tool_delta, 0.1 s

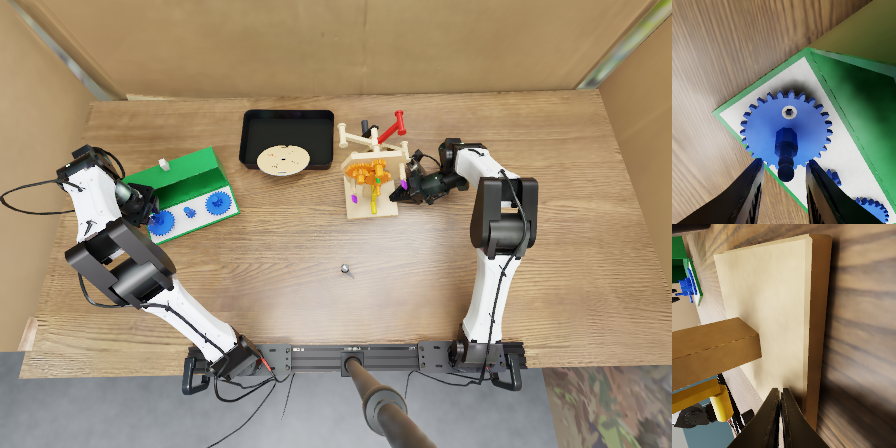R 148 870 377, -83 55 -11, 55 83 1, 0. L -479 820 305, 0 100 0, 19 0 98, 27. Camera 893, -1 94 33, 100 1 0

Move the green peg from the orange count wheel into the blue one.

R496529503489498501500 L500501505500500502501
